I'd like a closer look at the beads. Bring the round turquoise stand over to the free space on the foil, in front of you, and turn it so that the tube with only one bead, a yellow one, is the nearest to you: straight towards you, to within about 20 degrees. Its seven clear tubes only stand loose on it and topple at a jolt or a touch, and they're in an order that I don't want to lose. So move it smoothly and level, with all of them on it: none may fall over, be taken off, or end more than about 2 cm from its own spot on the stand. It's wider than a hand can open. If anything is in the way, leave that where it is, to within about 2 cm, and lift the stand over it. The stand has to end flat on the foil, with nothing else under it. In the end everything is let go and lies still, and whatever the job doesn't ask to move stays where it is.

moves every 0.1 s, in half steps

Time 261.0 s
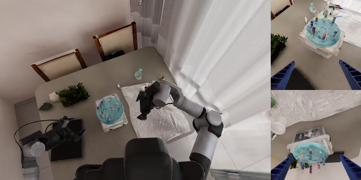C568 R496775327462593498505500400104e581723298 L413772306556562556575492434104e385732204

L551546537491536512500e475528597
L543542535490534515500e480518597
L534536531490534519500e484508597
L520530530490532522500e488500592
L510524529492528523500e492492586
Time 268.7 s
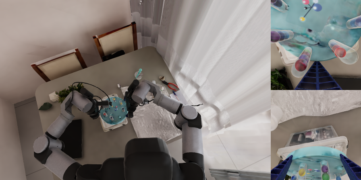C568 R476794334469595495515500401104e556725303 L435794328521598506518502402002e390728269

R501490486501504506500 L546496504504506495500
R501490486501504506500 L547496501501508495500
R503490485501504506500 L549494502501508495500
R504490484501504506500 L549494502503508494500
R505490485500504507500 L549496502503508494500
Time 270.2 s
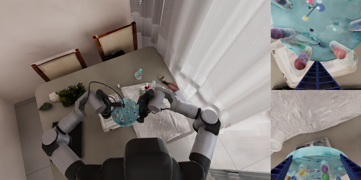C568 R496795328469595501496500400104e580725298 L455794329522597507506506400002e398731277

R498488492502504508500 L544494500501506495500
R497488490501504506500 L543496498501506495500
R501486490502504508500 L547496498503508494500
R504486491502506508500 L550494499503508494505
R504488491501506506500 L550494499501508495505
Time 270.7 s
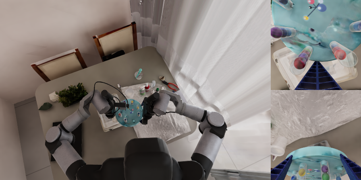C568 R502795325469595503490500401104e587724294 L461794330522597508502507400001e402732280

R499488494501502506500 L545496497501508495500
R499486494502504508500 L545496497501506495500
R502486492502506508500 L547496498501506495500
R505488493504504507500 L552494498501508495500
R503488494504504507500 L549494497501508495500
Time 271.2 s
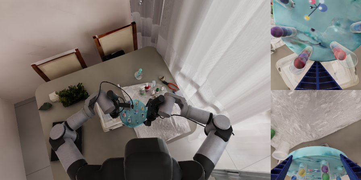C568 R508795324469595505485500401104e593724291 L467794330522597508499509400002e405732283

R497486495502504508500 L542496497500508493500
R497486495502504508500 L544496496500506493500
R501488495501506506500 L549496497501506495500
R506488494503506505500 L552496498501508495500e521496516
R506488494504504507500 L551496496500508493500e520496514
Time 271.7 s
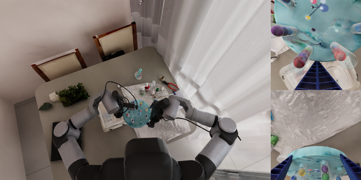C568 R514795322470595507478500402104e598722287 L473794331523597508495510401002e409733285

R498488497502502508500 L545496495500506493500
R498488497502504508500 L545496495500506493500
R501488495504506507500 L548498495501508495500
R504490495503506505500 L553498495501508495500
R504490495503506505500 L552498493500508493500
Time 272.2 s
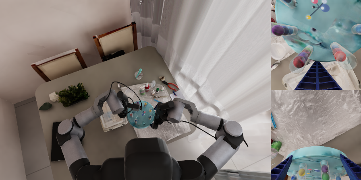C568 R521795319470595509472500404104e604720283 L481795331524597508491511401002e414733288

R499490498504504507500 L545496495500508493500
R500492500504504507500 L545500495500508493500
R502492499504504507500 L548502495500508493500
R503492498504506507500 L552502493500508493500
R503494498504506507500 L552502493500508493500
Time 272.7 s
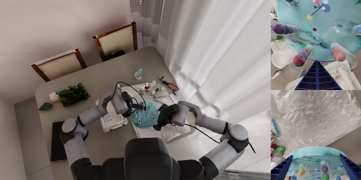C568 R526796318470595511467500406104e608719278 L486796331525596508487512402002e418734289

R500492500504504507500 L544500493500506493500
R498494501504504507500 L544502493500506493500
R500496500504504507500 L547504494501508495500
R503498498503506505500 L551506492500508496500
R503498498503506505500 L551506492500508493500
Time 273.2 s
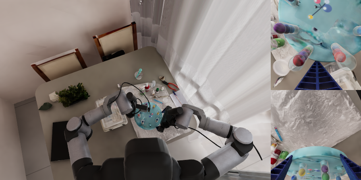C568 R532799316471595512461500408104e612717273 L493798332526596509483513402002e423735291

R498496501504504507500 L545504490500506493500
R497498502504504507500 L543506491499506494500
R498500501506504506500 L546510492499508494500
R498502501506506506500 L548512491500508493500
R500504500503506505500 L547512489500508493500
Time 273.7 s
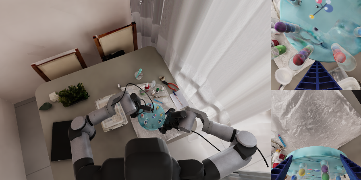C568 R537802314472595515455501411104e615716269 L499801332527596509480515403002e428737292

R497502502503504505500 L542510489498508492500
R495504503504504507500 L541512488498508492500
R494506501504504507500 L541514488499506494500
R494508501504506507500 L543518487499508494500
R494508501506506506500 L542518489499508494500
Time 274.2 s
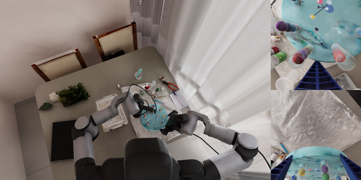C568 R541807312473595516450500414104e616716266 L504806333529595509476516404002e432739292

R491504505506504506500 L539514487499506494500
R489506504503504505500 L536516486499506494500
R489510504503504505500 L537520488499508494500
R489514504504504507500 L539524487496508493500
R487514505504506507500 L537522488498506492500
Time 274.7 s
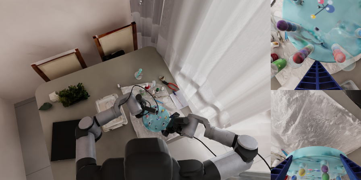C568 R544812311474595518445501416104e617718264 L508811334530595509472517406002e436741291

R484508505504504507500 L533518486499506494500
R482508506504504507500 L533520486497506495500
R483512507506506506500 L532524488499506494500
R482514508506506506500 L531524487499508494500
R481512507504504507500 L530524485496508493500
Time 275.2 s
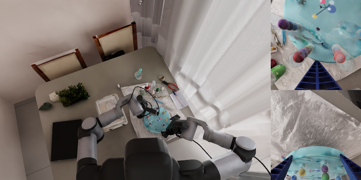C568 R545818310475595520440501420104e617722263 L511817335531595509468519407002e438743291

R480502509504502507500 L529514486496504493500
R478502510504502507500 L528514484497504495500e507492505
R478506510506502506500 L528516484497506495500e508490507
R476504511506504506500 L526516485497506495500
R478502510504504507500 L526514485496504493500
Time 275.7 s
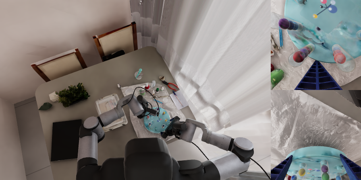C568 R545822309476595521437501423104e616726262 L512822336532595508466519408002e440742291

R479500512504502507500 L528510484496504493500
R479500512506500506500 L527510482497504495500
R479500512506500506500 L527510482497504495500e507492505
R478498510506502506500 L527510482497506495500e507490505
R476494514506502506500 L524506486497504495500
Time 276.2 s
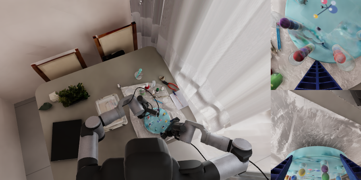C568 R545826309477595521435501424104e616728261 L513825336532594508465519408002e441741292

R476494514504500507500 L523508484497504495500
R478492515506500506500 L525504483497504495500
R477492513506500506500 L524504482496502493500
R477492513506500506500 L524506482496504493500e505492504
R478494515506500506500 L524506482497504495500e506488506
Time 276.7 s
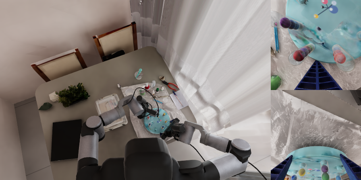C568 R545827308477595522433501426104e615730260 L513827336533594507464520409002e442741292

R477492516506500506500 L523504484
R477492516506500506500 L525504483497502495500
R478490515506500506500 L527502482496502493500
R480492514504498507500 L526502481496504493500
R480492514503498505500 L526504481496502493500e506494503
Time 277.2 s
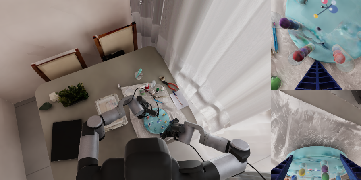C568 R545829308477595522433501426104e615731260 L513829336533594507463520409002e443740292

R479492516505498504500 L526504481497502495500e509490504
R476490518506498506500 L521502484
R477492516506498506500 L522502483495502496500
R477492516506498506500 L522504483495502496500
R478492515506498506500 L524504482497502495500
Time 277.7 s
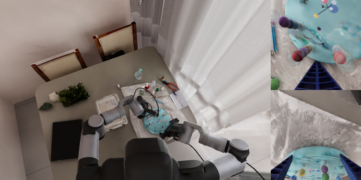C568 R544830309477595522432501426104e614732260 L513830337533594507463520409002e444739293

R478492515506498506500 L525502479497502495500
R479492512506498506500 L525502479497502495500
R479490512506498506500 L526500478495502496500
R479490512504498507500 L525500476494502494500
R479490512503498505500 L525500476496504493500
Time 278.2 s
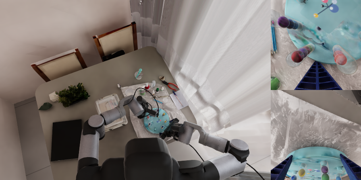C568 R544830309477595523433501426104e614732260 L513830337533594508464520409002e444739293

R479490512503498505500 L526500478496502493500
R479490512505498504500 L526498478495502496500e505496501
R479490512506498506500 L525498476495502496500e508496502
R479490512506498506500 L526498478497502495500
R481490511504500507500 L526498478496504493500
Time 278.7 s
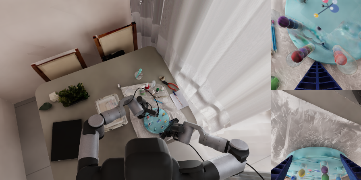C568 R544830309477595523433501426104e614732260 L513830337533594508464520409002e444738293

R481490511503500505500 L526498478496504493500
R481488511503498505500 L526498478494502494500
R481488511503498505500 L526498478494502494500
R481488511505498504500 L526498478495502496500
R479488512506498506500 L526498478497502495500
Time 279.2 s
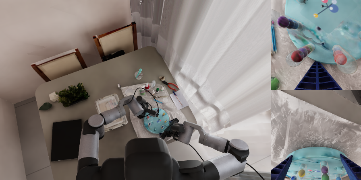C568 R544830309477595522433501426104e614732260 L513830337533594508464520409002e444738293

R479488512506498506500 L526498478497502495500
R479488512504498507500 L526498478497504495500
R479488512503498505500 L526498478495504496500
R479488512503500505500 L526498478494502494500
R479488512506500506500 L526498478496502493500
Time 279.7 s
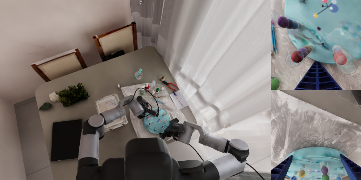C568 R544830309477595522433501426104e614732260 L513830337533594508463520409002e444738293

R479488512506498506500 L526498478496502493500
R479488512505498504500 L526500478495502496500
R479488512503498505500 L526500478495502496500
R479488512504498507500 L525498479497502495500
R479488512506498506500 L525498479497502495500
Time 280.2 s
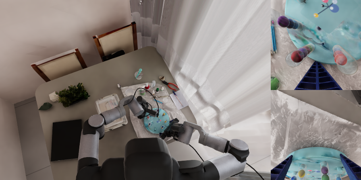C568 R544830309477595522432501426104e614733260 L513830337533594508464520409002e444738293

R479488512506498506500 L526498478496504493500
R479488512503498505500 L526498478494504494500
R479488512503498505500 L525498479494502494500
R480488514506498506500 L525498479497502495500
R479488512506498506500 L525498479497502495500
